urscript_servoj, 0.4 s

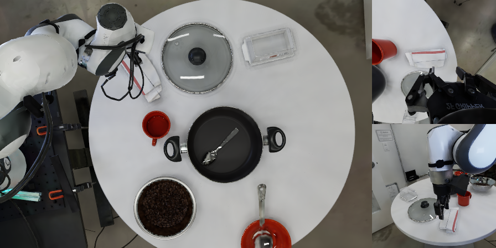R joints 19 31 10 -129 -16 159 26, 456 277 108, 0 0 -100, -30 95 0, 66. Camera 547 -76 1386, 2 7 -100, 98 -22 1
servoj([0.3295, 0.5395, 0.1776, -2.2479, -0.2840, 2.7745, 0.4455])
rq_move(57)

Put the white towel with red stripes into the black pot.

servoj([0.3806, 0.6658, 0.1211, -2.2235, -0.3205, 2.8776, 0.4840])
rq_move(58)
